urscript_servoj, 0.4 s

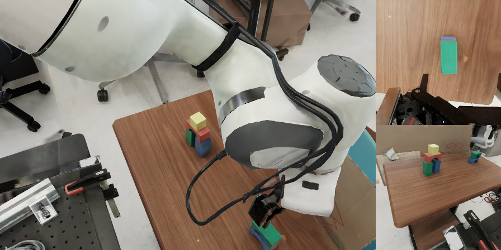R joints 0 31 -13 -104 8 134 64, 638 -133 132, -1 0 -100, 99 16 -1, 84. Camera 373 -326 727, 24 59 -77, 93 -38 0
servoj([-0.0004, 0.5381, -0.2263, -1.8111, 0.1328, 2.3329, 1.1113])
rq_move(0)

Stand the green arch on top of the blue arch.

servoj([0.0011, 0.5141, -0.2253, -1.8381, 0.1341, 2.3293, 1.1084])
